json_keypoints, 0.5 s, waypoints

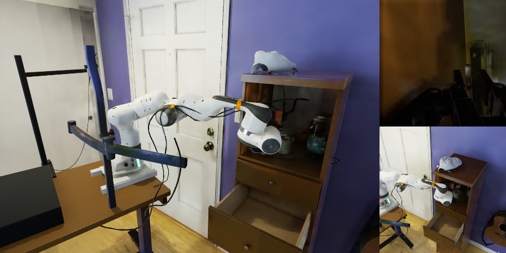R 568 546 -265, -58 82 0, 81 58 -9, 22. Camera 1202 -466 77, -75 58 -31, 61 79 0
{"arm": {"points": [637.0, 448.1, -265.1, 550.6, 534.0, -263.4, 584.4, 557.9, -267.2]}}

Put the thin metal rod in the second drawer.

{"arm": {"points": [639.9, 451.2, -265.0, 565.4, 545.8, -261.4, 582.4, 557.0, -263.0]}}
